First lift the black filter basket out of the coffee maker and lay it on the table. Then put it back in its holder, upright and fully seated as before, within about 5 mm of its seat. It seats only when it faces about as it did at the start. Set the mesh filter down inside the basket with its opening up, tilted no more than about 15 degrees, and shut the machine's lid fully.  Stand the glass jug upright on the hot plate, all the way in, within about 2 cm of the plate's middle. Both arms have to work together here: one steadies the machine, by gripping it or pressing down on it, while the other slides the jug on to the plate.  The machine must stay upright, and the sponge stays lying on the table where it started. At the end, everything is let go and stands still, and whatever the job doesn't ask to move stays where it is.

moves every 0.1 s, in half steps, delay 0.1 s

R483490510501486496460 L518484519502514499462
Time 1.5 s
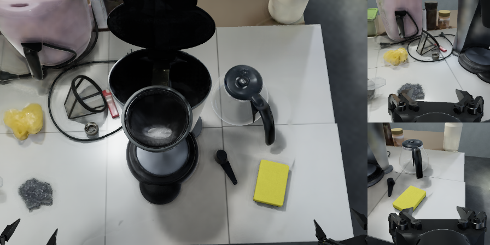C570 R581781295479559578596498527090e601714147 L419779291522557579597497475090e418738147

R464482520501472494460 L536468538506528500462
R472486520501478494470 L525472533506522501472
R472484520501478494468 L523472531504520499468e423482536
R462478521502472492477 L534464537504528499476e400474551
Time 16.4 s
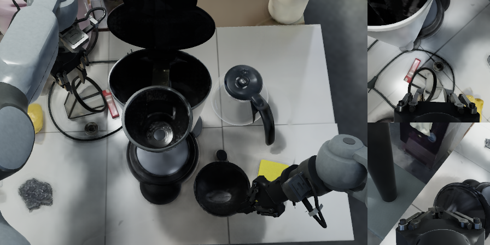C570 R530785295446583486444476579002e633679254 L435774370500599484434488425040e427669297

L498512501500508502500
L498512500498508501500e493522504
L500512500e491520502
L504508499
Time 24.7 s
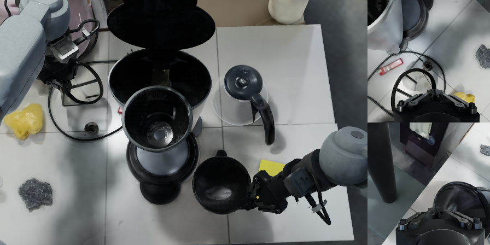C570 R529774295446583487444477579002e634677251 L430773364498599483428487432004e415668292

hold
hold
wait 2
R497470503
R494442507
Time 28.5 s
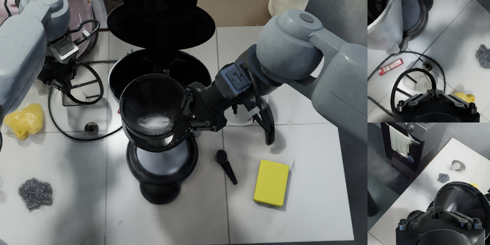C570 R494723321444582487445475579002e603645273 L430773364498598483428487432004e416667293

R502572509
R501574511500500500498
R502572509
R502550500500500500498
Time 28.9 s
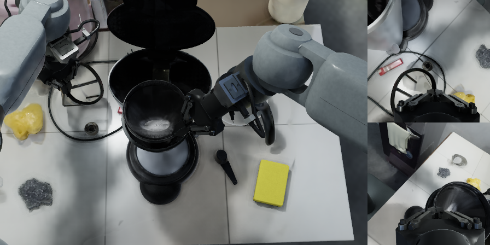C570 R494736324443581488445474579002e603649276 L430773364498598483428487432004e416667293

R502532499502500500498
R502524499503500503498
R502526500
R502518500500502500514
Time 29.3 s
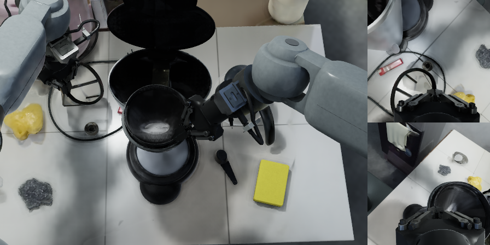C570 R494742324442581489445471578002e604652278 L430773364498598483428487432004e416667293

R500510500500500500506
R500504502500500500507
R501506502
R503476503
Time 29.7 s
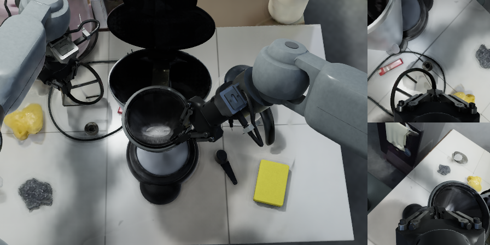C570 R493743324442580489445471578009e604652278 L430773364498598483428487432004e416667293

R506446501498504500500
R503448503
R525472508500514506536
R546494505499526512536
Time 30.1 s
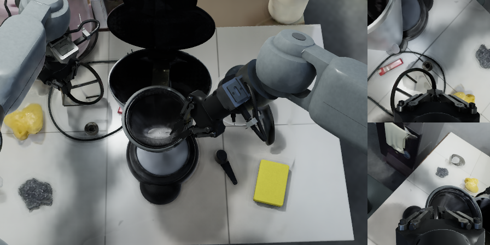C570 R494735324441580490448471580015e606651274 L430773364498598483428487432004e416667293

R561506505496534516533
R563514504496534517515
R554516506496530516507 L500472492505490495498
R546518505497526512500 L500444484510482492498
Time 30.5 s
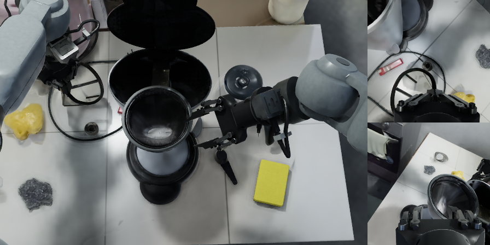C570 R504736325432573503469468590052e619657264 L431772363499599483429487431004e415666292

R540518506498522510500 L495426478510480492497
R528514503498514508500e532536471 L502454482505488495498
R527516507498516508500e530538471 L505456481506488493498
R531520510498522510500 L508446477508482492498
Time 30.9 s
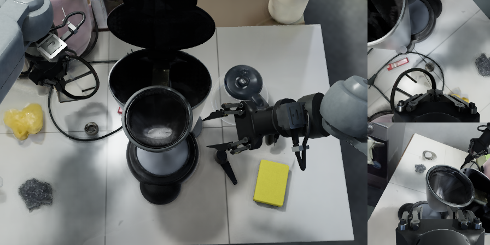C570 R510738327428569512484467593053e628664256 L431761360505599490437495422004e408656284

R539526508495524511500 L505428479511478490498e469444445
R539530508495524511500 L515432475511480490498e474446446
R539532510497524512500 L513434472510478492498
R537532507495522511500 L516440471509480490498
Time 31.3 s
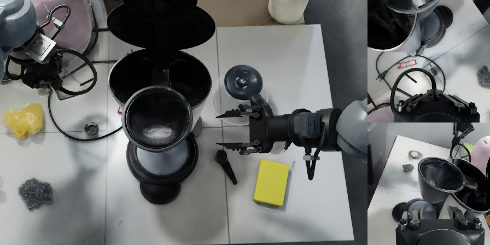C570 R517742329426563523502468595053e634672248 L433748356512599499450505413004e402647274

R537534509495524511500 L523442473509480490498
R538534512495526511500 L528442472511478490498
R535536509495524511500 L529446474511482490498
R534536511495524511500 L534448471509480490498
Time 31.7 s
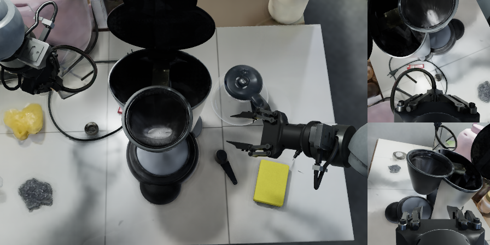C570 R524748333426557536523471593053e638681239 L438734351520598510467516407004e395640261

R536540511495524511500 L540448471509478488498
R533538508495522511500 L540452473509482490498
R533538508495524511500 L544458472509482490498
R534538511495526511500 L553460470511478488498
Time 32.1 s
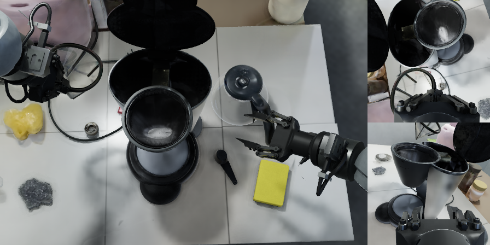C570 R531753336429552547540475588053e640688232 L446725346525595519484524404004e391637252

R531538508495522511500 L548464473511482490498
R531538508495522511500 L553472470508482492498
R533542508495524511500 L559474470509480490498
R531540508495522511500 L559476470509482490498
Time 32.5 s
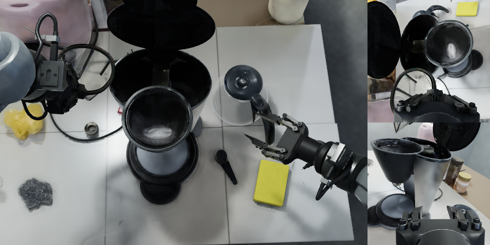C570 R537759340433546558556480580053e641691228 L457718341528591530501531405004e389635246

R532540506493520511500 L559484472507482489497
R533540508494522509500 L565490471507482489498
R535542509496524509500 L568490470509482490498e523470483
R532540506495522511500 L569498472509482490498e532462487
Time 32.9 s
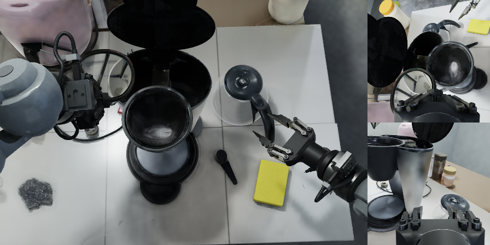C570 R543764343440542568570486571053e641693227 L471715336531586540518536408004e390633243

R530542503493520511500 L562506474508482494498
R530538505494520509500 L561512472504484493497
R520530503495514505500 L547508479503490495498e540464496
R515526500497510503500 L534510486502492499498e545462493
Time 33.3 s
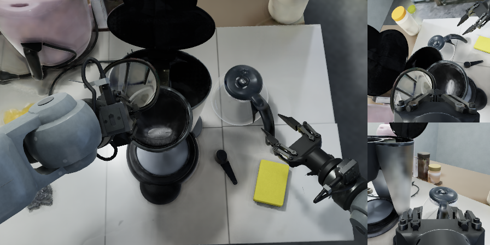C570 R548769345446540574579494561053e641692228 L483716331530583547531538413004e396628243

R514522501497510503500 L529510491502490499498
R515526500495510503500 L530512489503494497498
R512520501497508503500 L528510488503496497498e544468488
R509518498498506501500 L523510489500496498498e556458481
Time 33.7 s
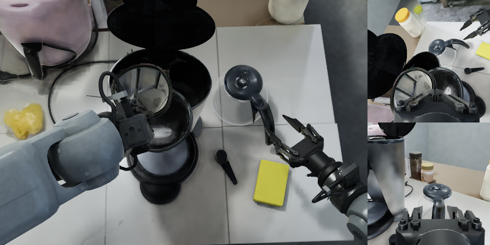C570 R551771346450539578584497555053e641692229 L489718329530581550537538415004e403622242

R509516498498504501500 L511504497502494500498
R505514497 L509504498
R505514497498504501500 L511504497e544472480
R505512497 L511504497500498498497e556466473
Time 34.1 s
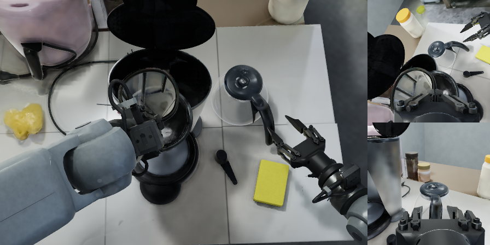C570 R553773347452538579585498552053e641691231 L492719328530581551540538417004e411617240

R503512497498502500500 L504502499
R502512499498502501500 L505504497502496500498
R503512497 L507502498e528486487
R503510497 L507500498e524488487
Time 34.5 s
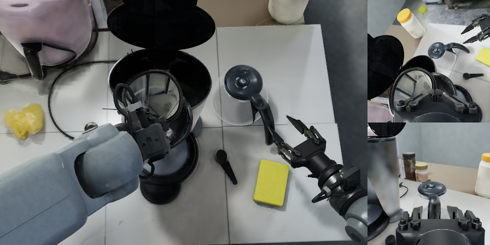C570 R553773347453538580586500551053e641691231 L493719328529580553542539418004e417613237

R501508496
R501508496
R501508496
R501508496
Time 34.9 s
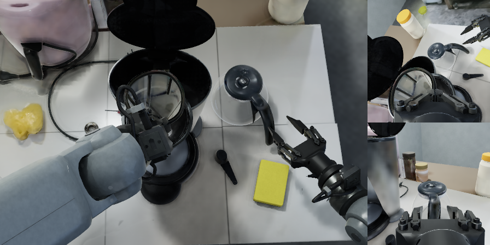C570 R553774347453538580586500551053e641691231 L493719328528580553542540418004e420612236

R500506498
hold
hold
hold
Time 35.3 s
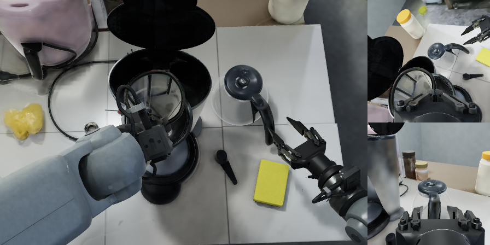C570 R553774346453539579586500551053e641691232 L493719328528580553542540418004e421612237

hold
L498524501502494499498
L497548505506488500498
L497570497503492503498
L500574494
L498574493e489528567
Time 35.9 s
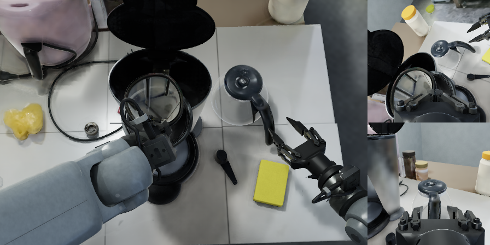C570 R553774346453539579586500551053e641691232 L493728330525578558546543422004e423613242

L498574493e477538573
L504554493
L503532495
L502518499
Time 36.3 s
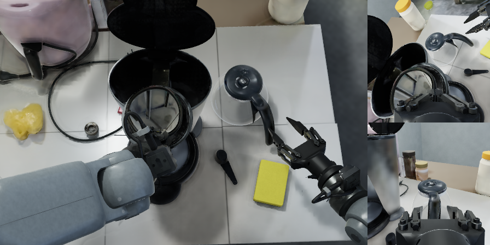C570 R553774346453539579586500551053e641691232 L493740329525578557546542422004e422618253

L500520498e481522526
L498514500500500500514e474522522
L500504500499500498506
L499496504500502500511
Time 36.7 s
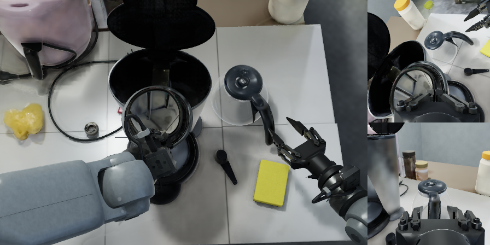C570 R553774346453539579586500551053e641691232 L492742329525578557547542422008e419620257

L498496508500502500506
L490468491500500500505
L484440473
L479426503499506489540
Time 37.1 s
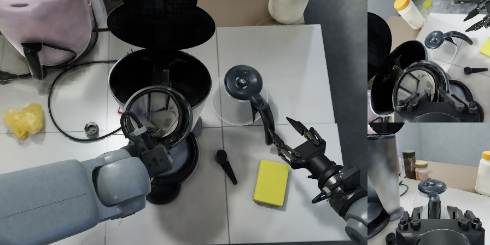C570 R553774346453539579586500551053e641691232 L490737328525579557546542422015e414621252

L470434536497512479540
L458446561498506477533e428528467
L464456561497506479514e453522482
L464458561497508481505
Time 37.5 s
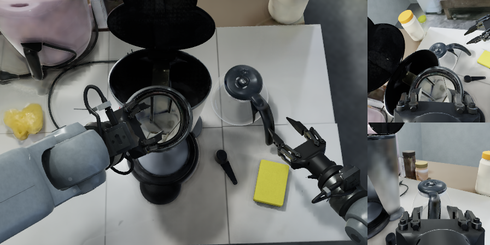C570 R553774346453539579586500551053e641691232 L485726335541575551544532416058e401624244

L473472543497504487500
L466466553496506483500
L460452570494514474500
L438440598493512469500
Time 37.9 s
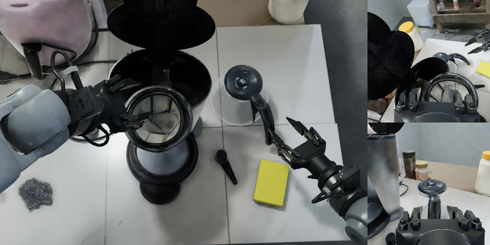C570 R553774346453539579586500551053e641691232 L481719343553572545542524412059e395629244

L440440598493512469500
L445438602495512470500
L449438603495512470500e495560575
L462448594496510474500e505558578
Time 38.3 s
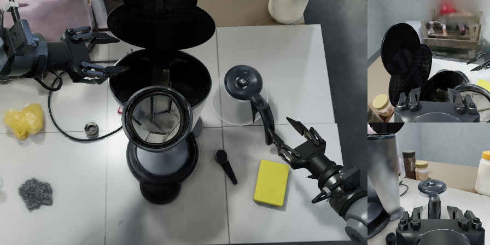C570 R553774346453539579586500551053e641691232 L470706362575558531533508406059e391640256

L471456583497508479500
L480464569497510481500
L485474550499506487500
L489484545499502489500
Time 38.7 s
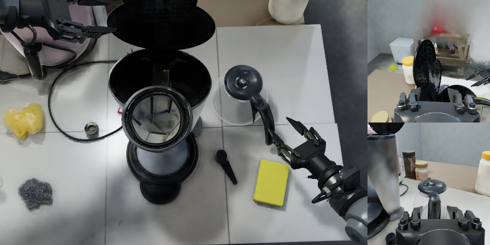C570 R553774346453539579586500551053e641691232 L467699374584549525528501404059e394648268

L499480537499504489500
L499488535498504491500
L497488530498504493500
L497490526500502494500
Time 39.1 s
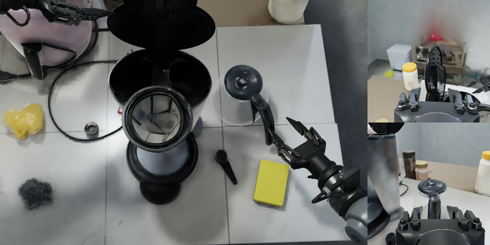C570 R553774346453539579586500551053e641691232 L466696380588544521524498403059e398653276

L498492522500502494500
L498494516
L500496515
L501492513501502496500
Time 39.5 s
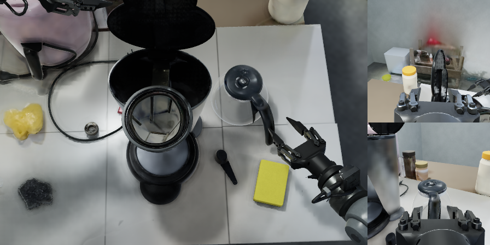C570 R553774346453539579586500551053e641691232 L466694384589541519523496403059e402657281

L501494511e506524516
L499498512499500496500
L500494508
L499500504
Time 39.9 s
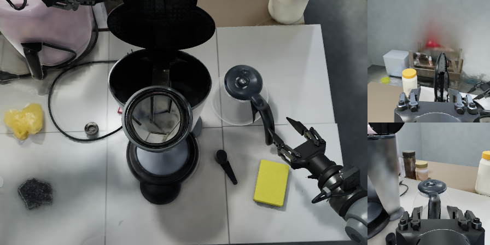C570 R553774346453539579586500551053e641691232 L466693386590538518522495403059e403660283

hold
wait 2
L530512503500502500494
L556524506500502500494
L559526503
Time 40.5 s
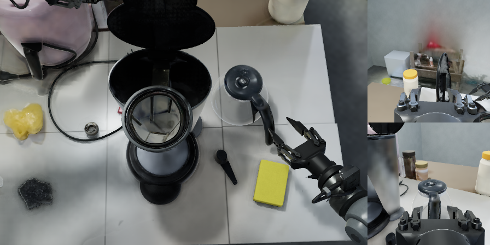C570 R553774346453539579586500551053e641691232 L469694387590538519522496403056e404661284

L545518487508504500488
L537514474516506500489
L523506448524514502482
L508500434530518503487
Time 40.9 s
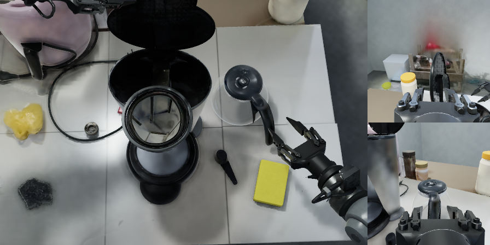C570 R553774346453539579586500551053e641691232 L478698383591537518516507402041e401659280

L497500429532516506492
L502506428532516506500
L505512425531516508500e446498445
L502518426531516508500e446504445
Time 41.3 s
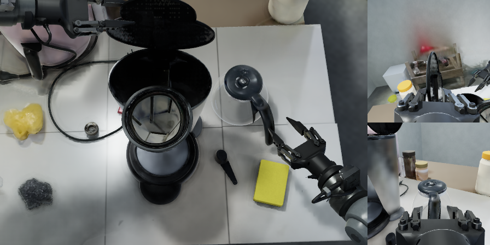C570 R553774346453539579586500551053e641691232 L477699372591537518507529404033e392655271

L506516427532516506500
L506522429531514508500
L503532431531512510500
L502536435530512512500
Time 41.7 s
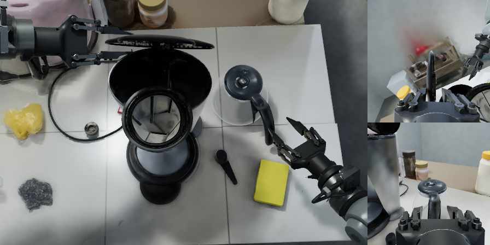C570 R553774346453539579586500551053e641691232 L477704357590539519494553416033e382656259

L504542435532512512500
L503544439532510512500e456538447
L503550441530508512500e453548449
L507548446532508512500
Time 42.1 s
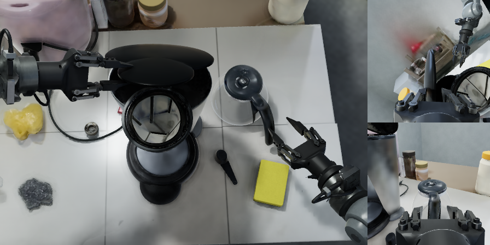C570 R553774346453539579586500551053e641691232 L476712348587543522484569429033e375660250

L509556449531506514500
L505558454532504512500
L504562458530504512500
L505564462530502514500
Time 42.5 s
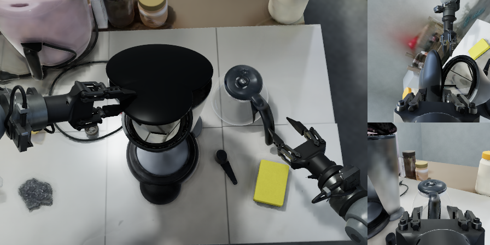C570 R553774346453539579586500551053e641691232 L476724340584545531474582449033e368668241

L508568469530500514500
L507568471528500511500
L505542479513502505500e491530487
L486516476
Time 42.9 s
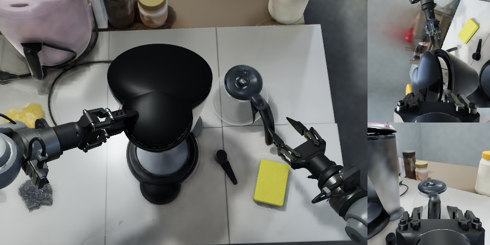C570 R553775346453539579586500551053e641691232 L476736335579546541466588467033e365675235

L468496480
L463498482
L480502489
L484504490
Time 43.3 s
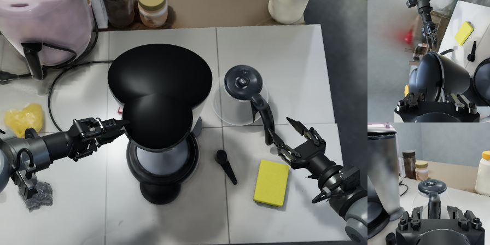C570 R553775346453539579586500551053e641691232 L471737332579545540466588467033e362681228

L482500489
L480500491
L485500492
L489500493
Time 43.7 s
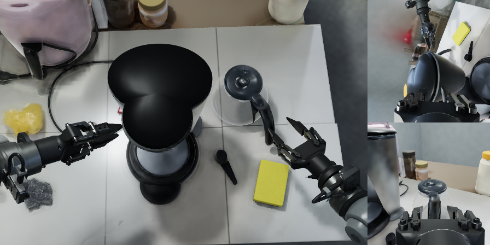C570 R553775346453539579586500551053e641691232 L467737330579545540466588467033e361684224

L489500493
L489500493
L489500495
L491500494
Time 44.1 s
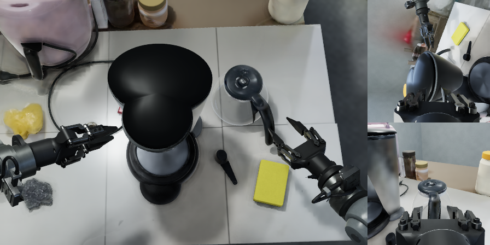C570 R553775346453539579586500551053e641691232 L465737328579545540466588467033e361687221

L495500497
hold
hold
hold
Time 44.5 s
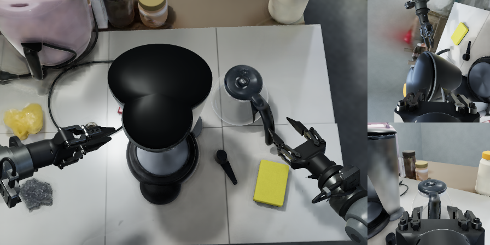C570 R553775346453539579586500551053e641691232 L464737328579545540466588467033e361687220

L479520511487494503484
L457538522476490504484
L459534525481490503489
L466540529481490503500
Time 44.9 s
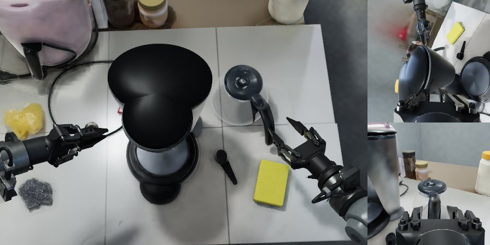C570 R553775346453539579586500551053e641691232 L460741330577551539466584457019e361685223

L469552533475490502500
L468554537477490502500
L471558540478490505500
L479562542476490504500
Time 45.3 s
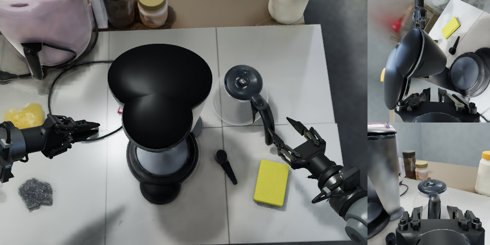C570 R553775346453539579586500551053e641691232 L455750336574557535469576442018e363679232

L479564544476490504500
L482544531485494502500
L488544530487494503500
L493554537483492504500
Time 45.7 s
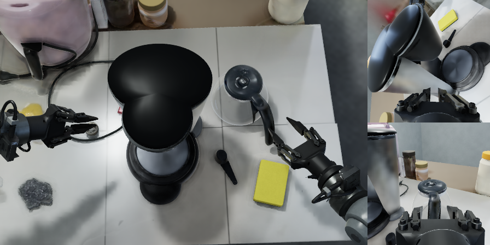C570 R553775346453539579586500551053e641691232 L452760343571563530471566431018e368674245

L493562546479492503500
L492540533487494503500
L494542533487492503500e522516545
L500552539483492502500e530522559
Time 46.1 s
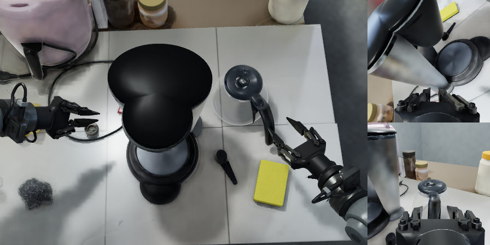C570 R553775346453539579586500551053e641691232 L451770350569568526473557422018e374673258

L503562546481492503500
L499540535487494503500
L502540533487494503500
L507550539481492503500
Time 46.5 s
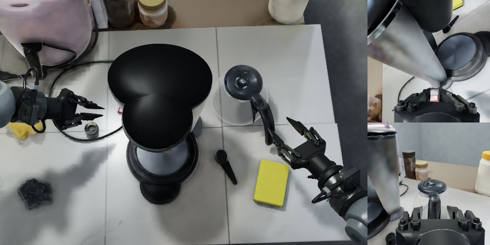C570 R553775346453539579586500551053e641691232 L452780357567572521476547415018e381676269

L513562545478492505500
L503540536487492503500e531536539
L506540534487492503500e532542535
L513546536481490501500
